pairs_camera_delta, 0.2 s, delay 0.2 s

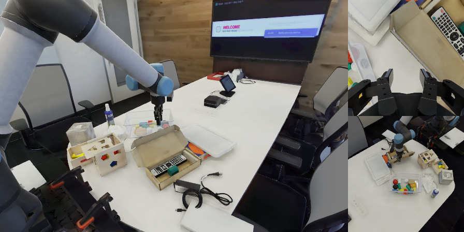R -81 24 942, 2 89 46, -10 46 -88, 47. Camera 636, -3 -89 -45

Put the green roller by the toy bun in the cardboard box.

position x=-60 y=-34 z=+145 rotation rx=-1.1 ry=-33.0 rz=-16.0 grip=-1
